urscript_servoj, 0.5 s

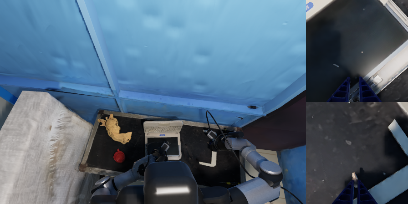R joints -36 -80 64 -82 -108 31 -137, 360 -403 38, 31 29 -91, 67 -74 0, 8. L joints -26 17 -56 -104 6 71 61, 306 -60 34, 41 -35 -84, -65 -76 0, 15. Camera 56 25 1299, 47 -3 -88, -6 -100 0
servoj([-0.6201, -1.3918, 1.1186, -1.4293, -1.8816, 0.5467, -2.3983]) # right
rq_move(236) # right
servoj([-0.4455, 0.2927, -0.9847, -1.8223, 0.1088, 1.2378, 1.0616]) # left
rq_move(218) # left

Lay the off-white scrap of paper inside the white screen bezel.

servoj([-0.6109, -1.3469, 1.1184, -1.3795, -1.8852, 0.5394, -2.4268]) # right
rq_move(249) # right
servoj([-0.4586, 0.2952, -1.0138, -1.7819, 0.1048, 1.1980, 1.0291]) # left
rq_move(217) # left
